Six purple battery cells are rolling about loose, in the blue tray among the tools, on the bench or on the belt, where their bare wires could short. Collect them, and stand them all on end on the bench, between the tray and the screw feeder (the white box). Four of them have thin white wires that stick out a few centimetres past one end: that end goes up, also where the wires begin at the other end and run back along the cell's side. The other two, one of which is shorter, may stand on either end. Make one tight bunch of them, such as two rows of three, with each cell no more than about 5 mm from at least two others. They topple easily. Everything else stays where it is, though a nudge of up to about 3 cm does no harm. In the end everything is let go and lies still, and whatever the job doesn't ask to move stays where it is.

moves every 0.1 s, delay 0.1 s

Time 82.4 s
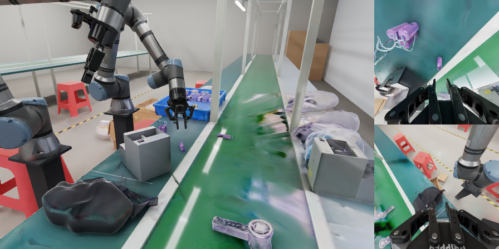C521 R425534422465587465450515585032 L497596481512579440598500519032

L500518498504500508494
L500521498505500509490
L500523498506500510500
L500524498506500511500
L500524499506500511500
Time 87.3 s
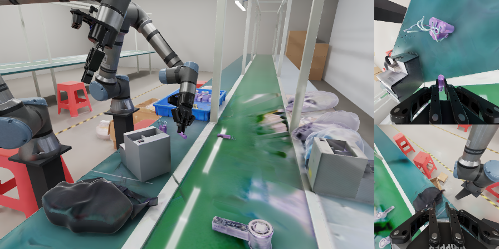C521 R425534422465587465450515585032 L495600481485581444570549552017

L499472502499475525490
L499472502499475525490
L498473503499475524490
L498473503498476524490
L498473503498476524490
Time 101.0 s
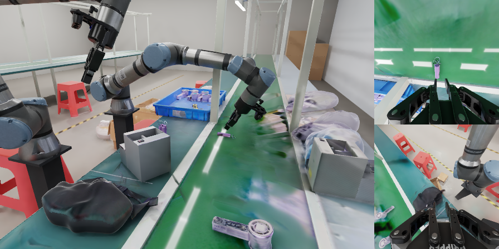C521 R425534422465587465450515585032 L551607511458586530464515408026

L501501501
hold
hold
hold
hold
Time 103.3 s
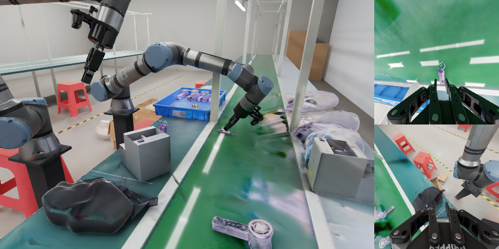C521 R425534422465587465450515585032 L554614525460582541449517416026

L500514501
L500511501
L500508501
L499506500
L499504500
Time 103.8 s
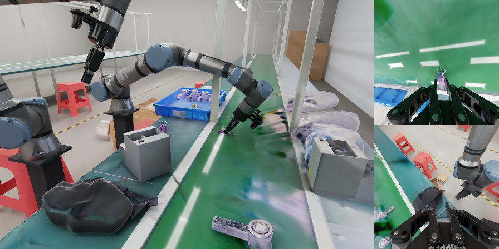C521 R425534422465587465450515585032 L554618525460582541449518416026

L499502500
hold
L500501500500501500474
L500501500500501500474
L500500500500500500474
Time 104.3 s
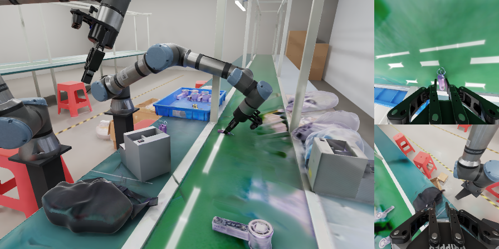C521 R425534422465587465450515585032 L554619525460582541449517416026

hold
L500499499500500500481
L500499499500500500482
L499496499500500500482
L499493499
L499488498
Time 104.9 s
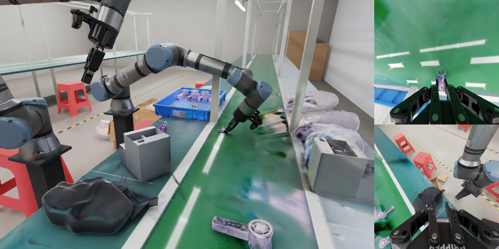C521 R425534422465587465450515585032 L553619525460581542449517416018

L499484498
L498480496
L497479495
L495480494
L494480493
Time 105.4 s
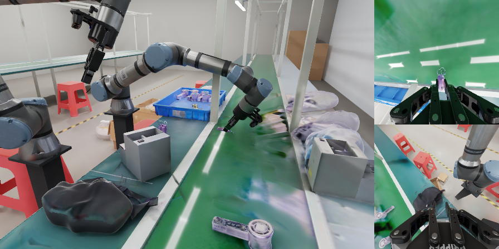C521 R425534422465587465450515585032 L553615524459581542448517416018

L493481491
L492482490
L494486492
L496490494
L498493497
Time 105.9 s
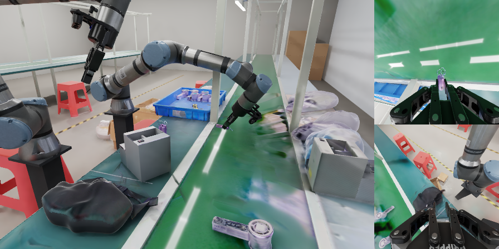C521 R425534422465587465450515585032 L550610522460581542448517416018

L500495498
L501496499
L501498500
hold
hold
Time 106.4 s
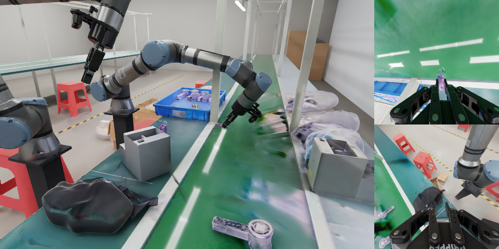C521 R425534422465587465450515585032 L550609521460582542449518416018

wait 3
L500500500499501500490
L498498499498503501490
L494494497495506501490
L490489494492510501490
L485485491488515501490
L479480488485520501490
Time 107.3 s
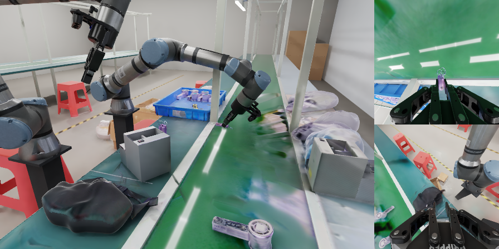C521 R425534422465587465450515585032 L549607521461583540445514418018

L473477486482525501490
L466474486480529501490
L459473486478533501490
L452472487477536500490
L445472489477540499490
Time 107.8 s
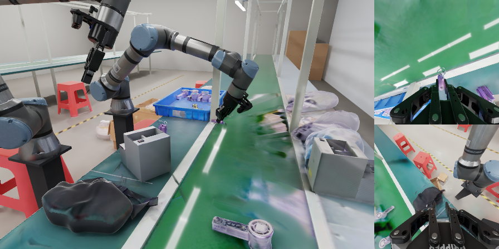C521 R425534422465587465450515585032 L541600517470589533425499434018

L438473491477542498490
L432476493477545497490
L427479496478546496490
L423482499479547494490
L420486501480548493490
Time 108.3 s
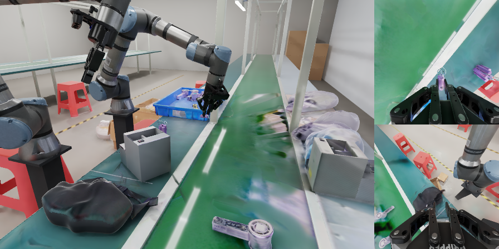C521 R425534422465587465450515585032 L523592515484597520404489474018

L418489504482547492490
L419493506484546491490
L421497508486544491490
L425500509488541491490
L430503510489538491490
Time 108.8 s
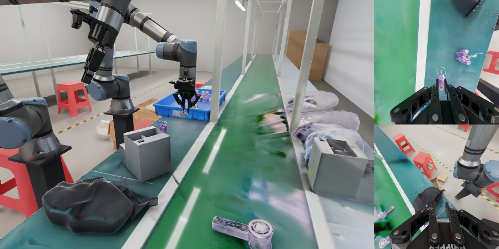C521 R425534422465587465450515585032 L499589516498600506403497524018

L437504509491533491490
L446505509493529492490
L456505507495523493490
L468504505496517495490
L479503503498510497490
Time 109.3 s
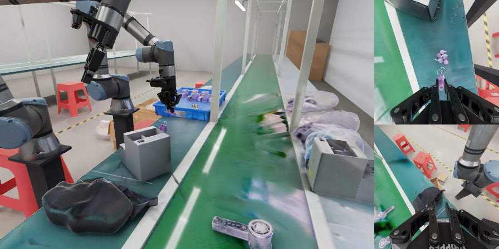C521 R425534422465587465450515585032 L481590519507600496416508554018

L488502501499506498490
L494501500499503499490
L497501500
L498501500
hold
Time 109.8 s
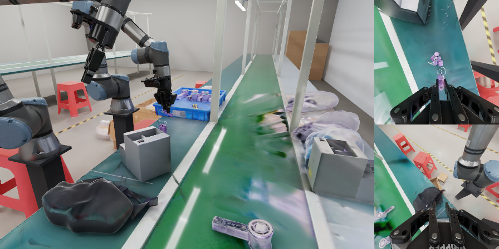C521 R425534422465587465450515585032 L477591520509599494421511560017

L498503500500501503490
L497511502498503509490
L494521505495505518490
L491529506490507528490
L489532506483508536490
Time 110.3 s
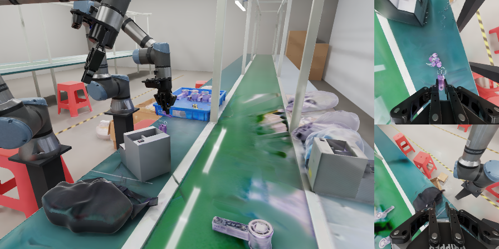C521 R425534422465587465450515585032 L476593520502600492422507562017

L490529504475507541490
L496520501466504542490
L506508498459499540490
L517497497456493535490
L528489498456488528490
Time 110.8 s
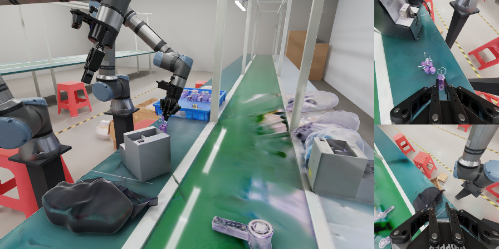C521 R425534422465587465450515585032 L473601522461586468426492567017

L534485499461486521490
L532486501470487514490
L524490501481490508490
L516494501489494504490
L509497501495496502490
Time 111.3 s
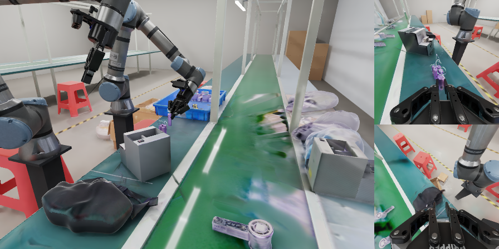C521 R425534422465587465450515585032 L481598521451559436420499560017

L505498501497498501490
L502499501
hold
hold
hold
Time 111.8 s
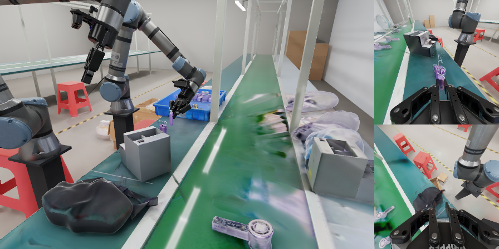C521 R425534422465587465450515585032 L483597521452556432418501558017

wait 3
L499505498
L498509496
L497514493499500498490
L494516492
L493517490
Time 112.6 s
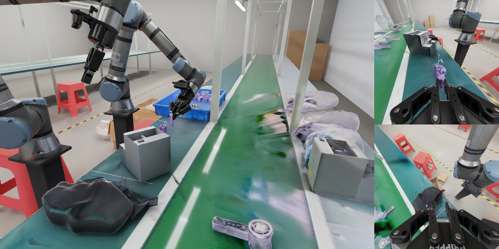C521 R425534422465587465450515585032 L483599521452556432418501558017

L492517489498500498490
L492516488498500498490
L491515487498500497490
L490513486
L489512485
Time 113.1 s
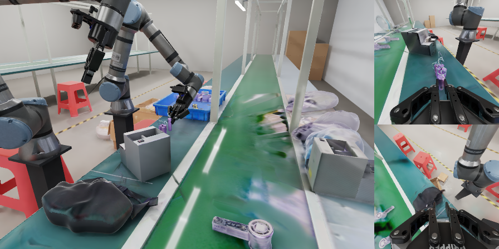C521 R425534422465587465450515585032 L481604518454556431418504558017

L489510485
L489508485
L491506487
L492504489
L494502493
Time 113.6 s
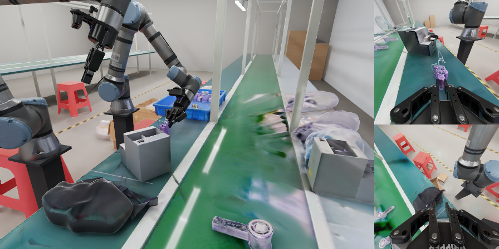C521 R425534422465587465450515585032 L478606513455556431418505558017

L496501495
L497501497
L498500498
L498500499
hold
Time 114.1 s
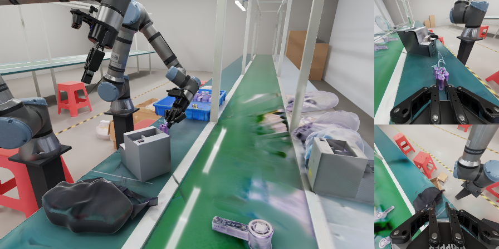C521 R425534422465587465450515585032 L477607512454556431418505558017

L499502500
L499504500
L500504500
L500503500
L500502500
hold
L500501500500500500515
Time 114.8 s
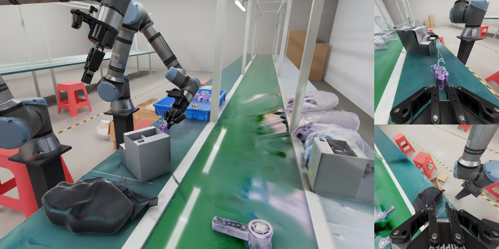C521 R425534422465587465450515585032 L477608512454556431419505558017

L500500500500500500515
L500500500500500500515
L500500500500500500515
L502499502500500500514
L503498505
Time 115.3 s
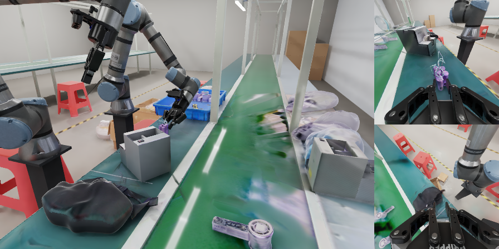C521 R425534422465587465450515585032 L477608512455556431419505558032

L506496509
L509494512
L510491514
L511488514
L510486513500500500540
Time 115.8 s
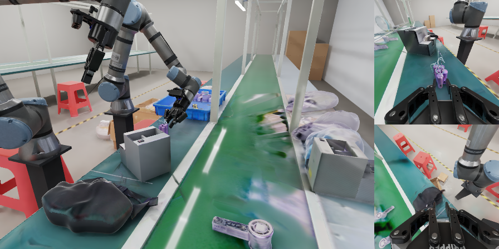C521 R425534422465587465450515585032 L478607514454556431418505558032

L510484513500500500540
L509482512500500500540
L508481511500500500540
L508480510500500500540
L507480509500500500529
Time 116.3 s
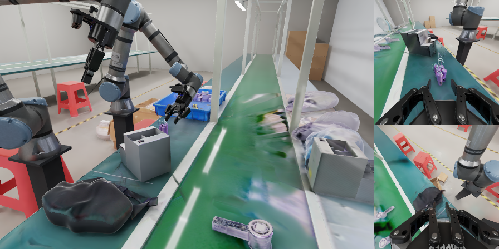C521 R425534422465587465450515585032 L481602518454555431418505558065

L507479508500500499515
L506479508500500499516
L506479507500501499510
L505479507
L505479507
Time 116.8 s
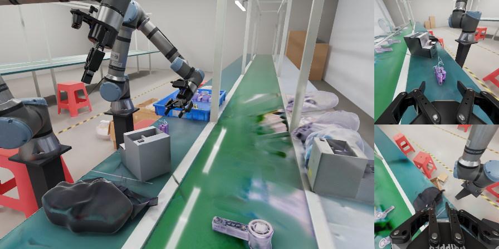C521 R425534422465587465450515585032 L482596520454555431419505558087

L505478506
L504483505
L503488504
L502493502
L501496502
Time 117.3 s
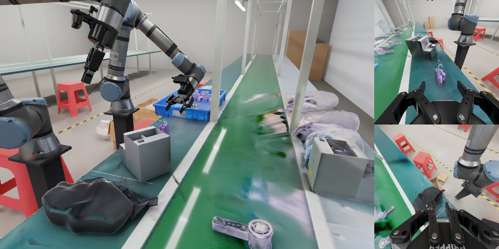C521 R425534422465587465450515585032 L483591521454555431419505558087

L501498501
hold
hold
hold
hold
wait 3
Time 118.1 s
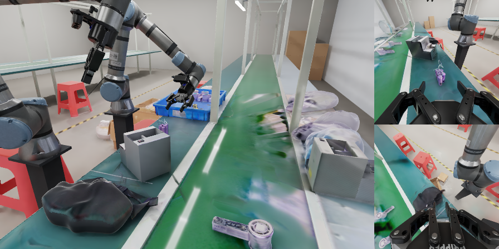C521 R425534422465587465450515585032 L484590522454556431419506558087

hold
hold
hold
hold
hold
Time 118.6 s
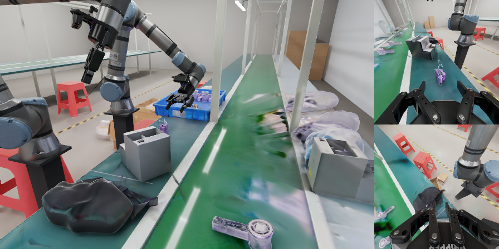C521 R425534422465587465450515585032 L484590522454556431419505558087

hold
hold
hold
hold
hold
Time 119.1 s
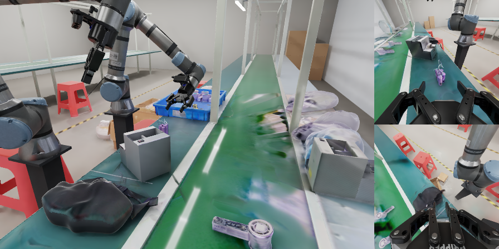C521 R425534422465587465450515585032 L484590522454556431419505558087

done
